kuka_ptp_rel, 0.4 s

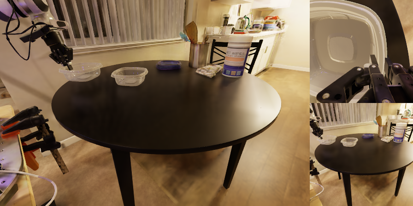R joints 27 13 15 -135 -29 143 34, 394 301 84, 12 -20 -97, -50 83 -24, 15. Camera 198 -506 248, 62 62 -47, 70 -72 -2

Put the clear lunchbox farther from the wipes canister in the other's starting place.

PTP_REL {A1 -0.22, A2 -4.82, A3 1.03, A4 -0.15, A5 3.25, A6 -3.99, A7 -2.78}
GRIP(0.0)
